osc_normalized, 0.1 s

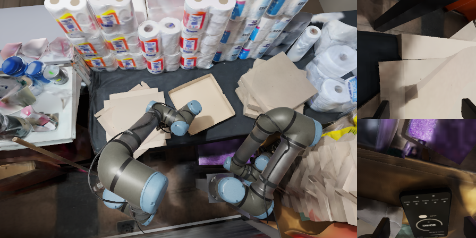R 189 -648 -120, 22 -51 -83, 92 40 0, 88. L 349 53 56, -17 56 -81, -13 80 58, 87. Camera 67 0 1205, 29 -4 -96, -4 -100 3

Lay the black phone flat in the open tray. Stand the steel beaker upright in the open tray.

[0.000, 0.000, 0.000, 0.000, 0.000, 0.000, -0.99, 0.009, 0.004, 0.003, -0.005, -0.001, -0.002, -0.99]
